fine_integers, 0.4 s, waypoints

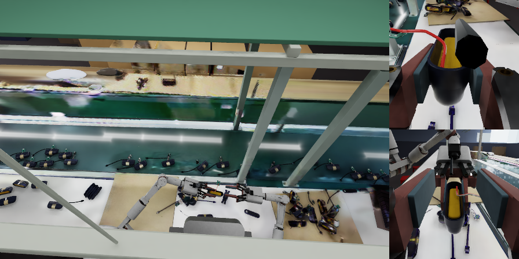R 386 -119 194, 9 100 1, 100 -9 2, 40. L 392 -45 139, -8 -94 -34, -100 9 -1, 28. Camera -102 39 1289, 65 4 -76, 6 -100 0
38599,-11938,19358,-12649,-11691,-12934,4043,39245,-4495,13872,13781,-15154,9769,2791

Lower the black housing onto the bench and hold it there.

38012,-10469,19858,-12236,-12802,-12711,4198,39062,-4544,14115,13684,-15063,9910,0
